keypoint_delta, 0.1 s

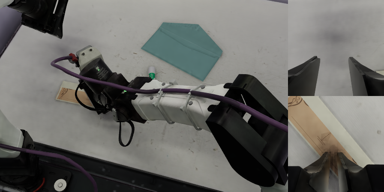R -119 677 404, -44 67 60, 80 -2 60, 10. L -253 597 576, 19 84 50, 93 1 -37, 46. Camera 702, 0 86 52, 100 0 0

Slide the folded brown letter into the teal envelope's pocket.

R505471515472501460466501478 L500500500496500502504500498
